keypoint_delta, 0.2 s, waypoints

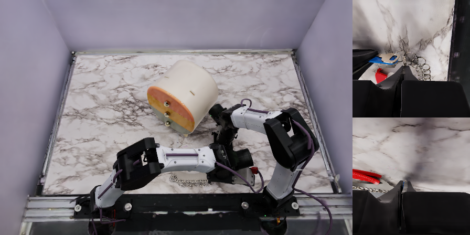R 157 951 334, -20 94 -26, 97 17 -15, 3. L 141 935 276, 22 97 8, -14 11 -98, 3. Camera 965, 0 87 49, 100 0 0

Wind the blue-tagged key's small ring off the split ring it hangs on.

R503496501504501499495499501 L500500500501499504499501496
